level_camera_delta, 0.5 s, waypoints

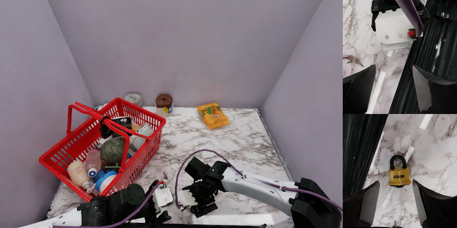R 123 768 222, -30 93 -20, -45 5 89, 63. L -13 672 184, 83 49 27, 31 0 -95, 68. Camera 826, 1 72 70, 100 -1 0

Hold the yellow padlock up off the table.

R522491506491552485501 L501499500500501500499
